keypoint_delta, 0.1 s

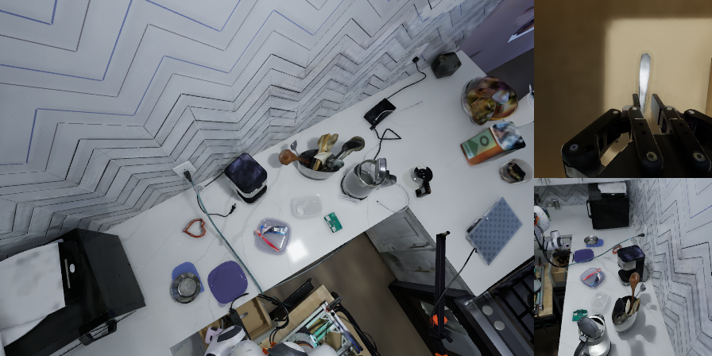R -154 1506 -292, 17 96 23, 51 12 -85, 21. Camera 1348, 0 95 30, 100 0 0

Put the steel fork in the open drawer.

R501496500497500506503501495
